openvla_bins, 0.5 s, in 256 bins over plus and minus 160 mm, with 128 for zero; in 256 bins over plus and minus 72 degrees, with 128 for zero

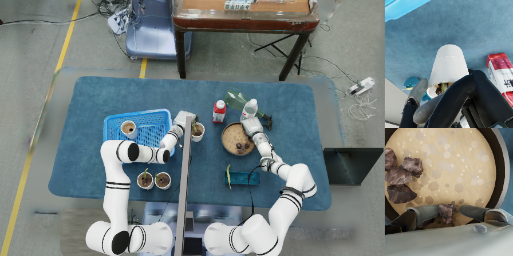R 282 28 1355, -12 41 90, -32 -88 36, 30, tips -5 98 118, -19 120 148, -21 81 87, -36 80 73, -52 81 66. L 5 9 1250, 49 45 74, 27 -89 36, 71, tips 5 80 136, 16 141 148, 23 71 93, 31 80 72, 46 87 62. Camera 1314, -2 -38 -93

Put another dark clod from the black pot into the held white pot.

129 128 130 128 128 128 57 128 128 128 128 126 127 128 128 128 128 128 128 128 128 128 128 128 128 128 128 128 120 128 128 128 128 128 128 128 128 128 128 128 128 128 128 128
